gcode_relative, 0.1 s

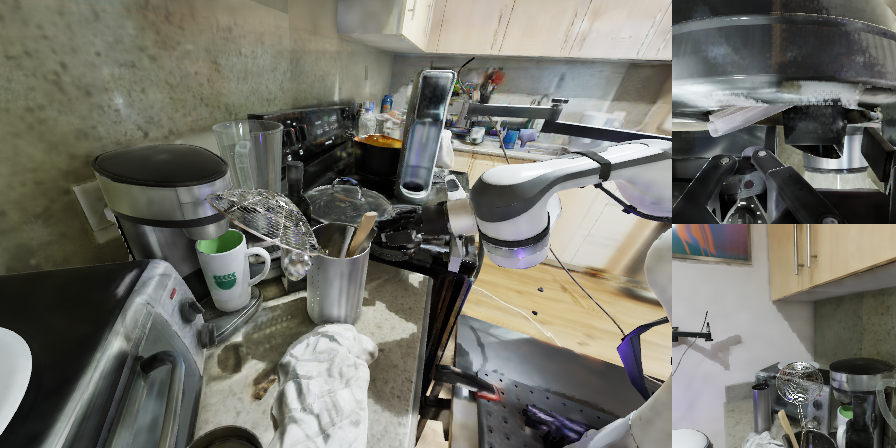R 417 -308 110, 90 2 -45, 0 100 3, 65. Camera 316 246 450, 31 -80 -51, -92 -39 5

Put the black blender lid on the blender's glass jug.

G91 G1 X0.0 Y0.0 Z0.0 A0.0 B0.0 C0.0 S65.8
